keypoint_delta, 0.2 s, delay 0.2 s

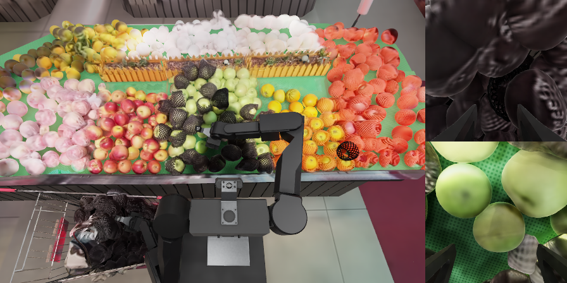R -10 1075 567, -15 96 23, 27 -19 94, 83. L -494 1366 195, -62 76 20, 24 -6 97, 41. Camera 1121, -1 89 46, 100 1 0

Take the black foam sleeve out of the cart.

R496528509499502499500497507 L472533496504504497508507505
